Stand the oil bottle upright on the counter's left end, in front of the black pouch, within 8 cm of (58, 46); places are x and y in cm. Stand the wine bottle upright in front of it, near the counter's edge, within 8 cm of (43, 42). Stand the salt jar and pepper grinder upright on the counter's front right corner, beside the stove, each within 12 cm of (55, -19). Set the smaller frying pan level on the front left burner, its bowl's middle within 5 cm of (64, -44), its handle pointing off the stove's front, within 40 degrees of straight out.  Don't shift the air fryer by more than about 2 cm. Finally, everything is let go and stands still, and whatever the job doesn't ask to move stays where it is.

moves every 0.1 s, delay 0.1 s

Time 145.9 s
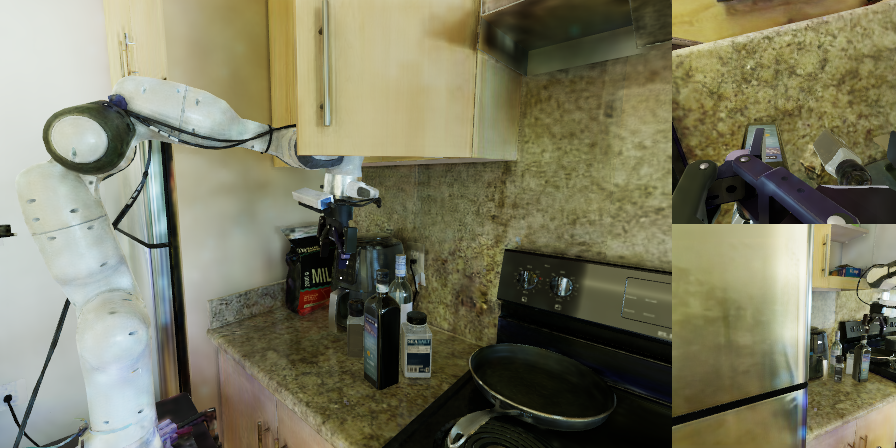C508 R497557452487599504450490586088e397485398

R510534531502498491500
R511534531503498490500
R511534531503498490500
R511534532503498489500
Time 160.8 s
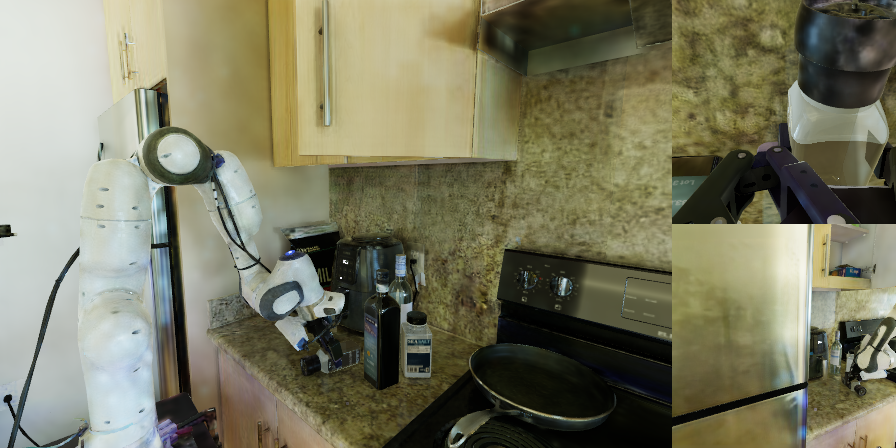C508 R498631473528594519451497587055e417490417

R497468498
R496477496
R495487496
R495494495
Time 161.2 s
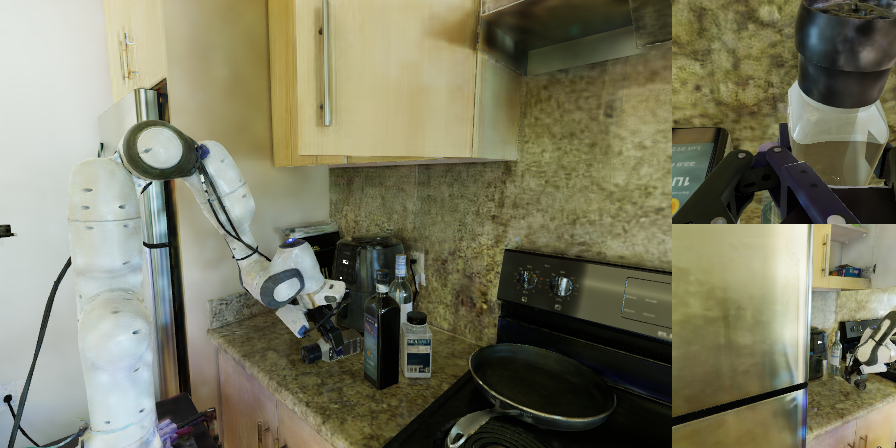C508 R499624474529594520451496587055e412488414

R495497495
R495497495
R495497496
R496496497
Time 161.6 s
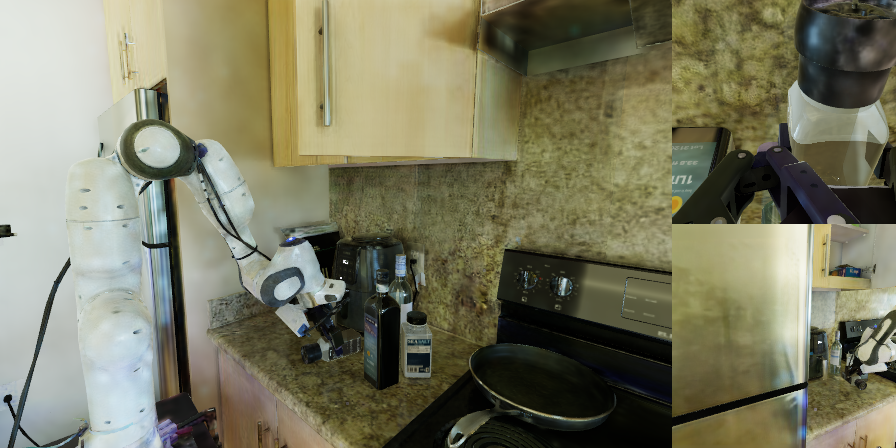C508 R498623473528594519450497587055e412488413

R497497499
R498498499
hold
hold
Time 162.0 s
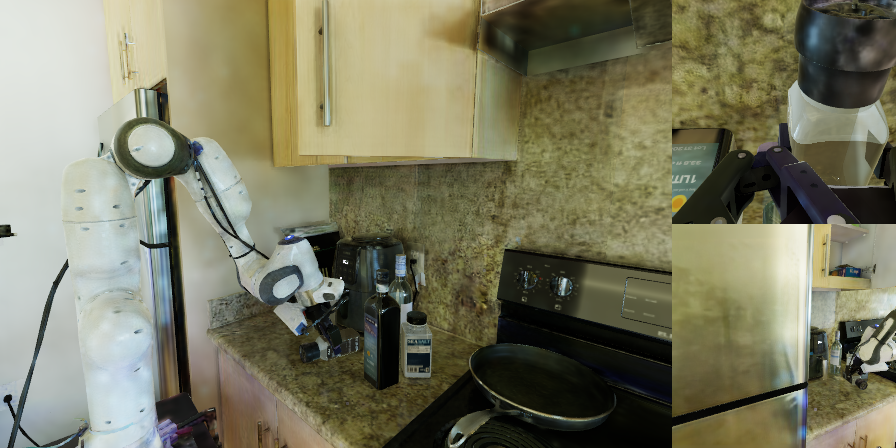C508 R497622473528594519451497587053e410488412

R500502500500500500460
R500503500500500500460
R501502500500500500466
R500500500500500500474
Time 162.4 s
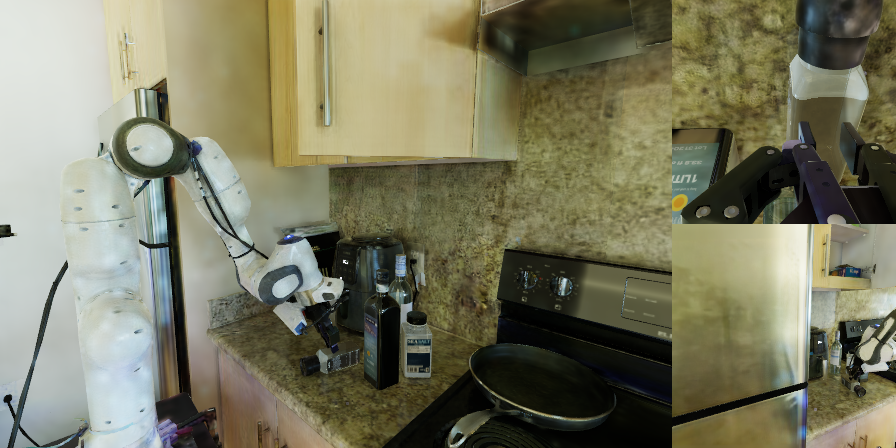C508 R497622473528594519451497587021e410487411

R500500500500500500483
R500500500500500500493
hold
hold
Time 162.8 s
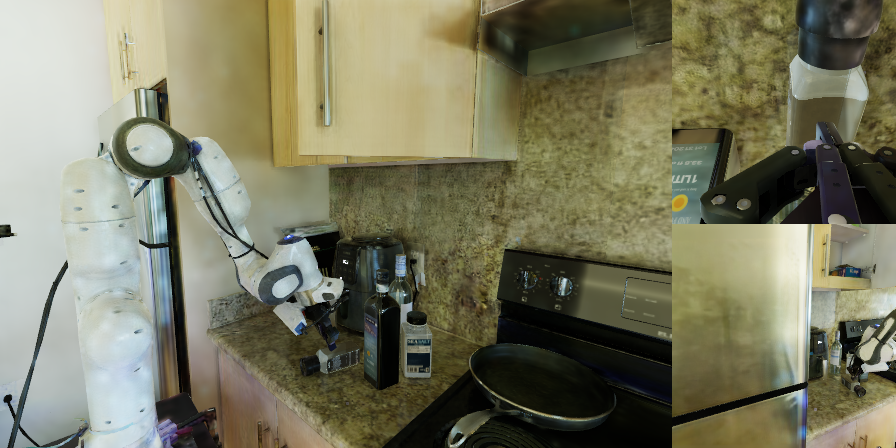C508 R497622473528594519451497587000e410487411

R500500500500500500540
R500500500500500500540
R500500500500500500540
R500500500500500500540
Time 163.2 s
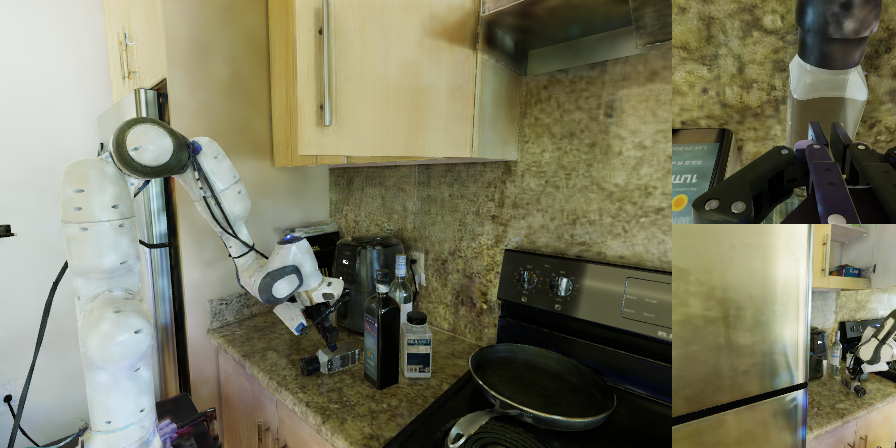C508 R497622473528594519451497587016e410487411

R500500500500500500540
R500500500500500500540
R500500500500500500540
R500500500500500500534
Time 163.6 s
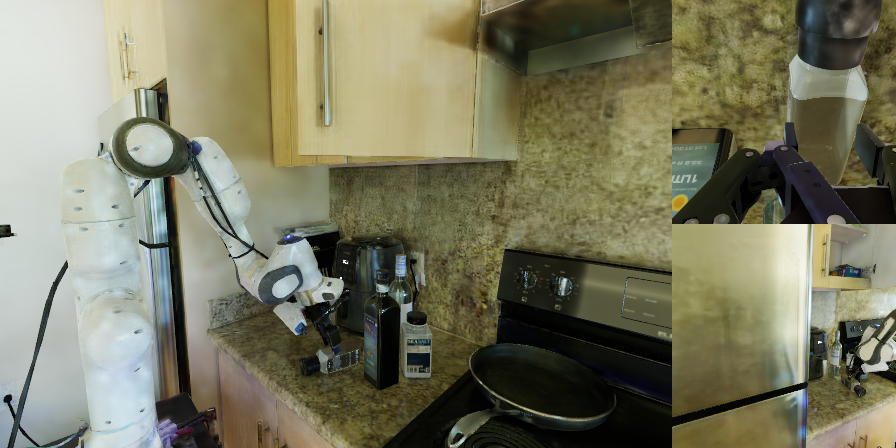C508 R497622473528594519451497587052e410487411

R500500500500500500525
R500500500500500500516
R500500500500500500507
hold
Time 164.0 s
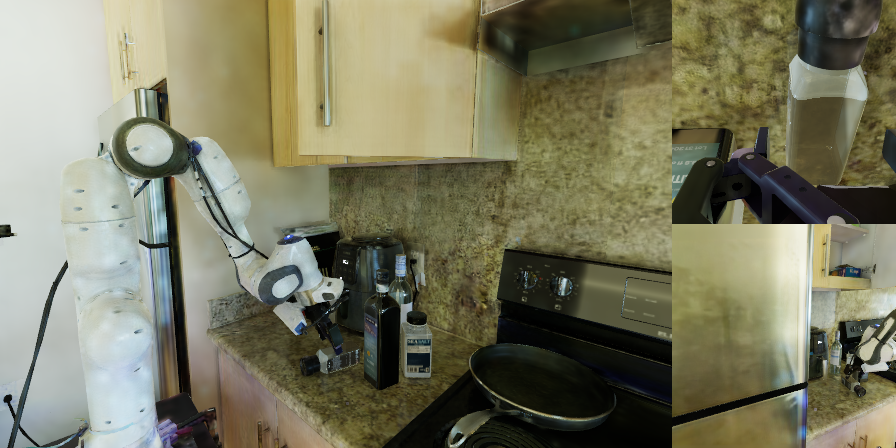C508 R497622473528594519451497587082e410487411

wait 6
R502508503
R504515507500498500500
R504515507
R506519508
R507520509
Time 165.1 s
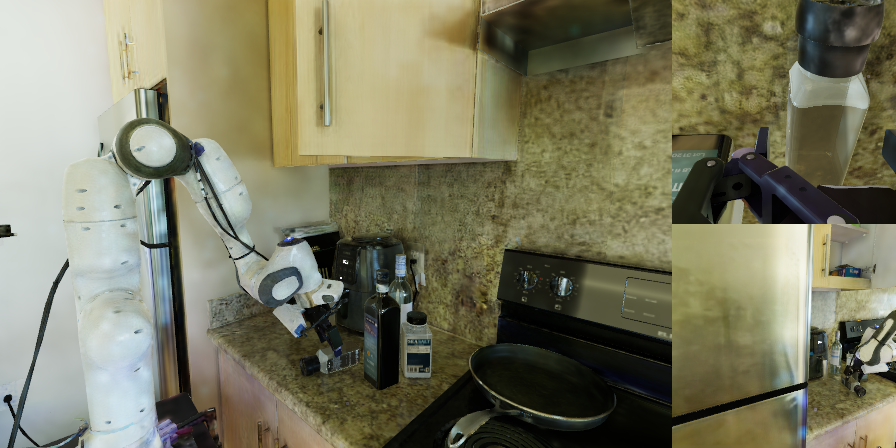C508 R496624472527594519451497587082e411488412

R508520509
R509519509
R509516509
R510514508
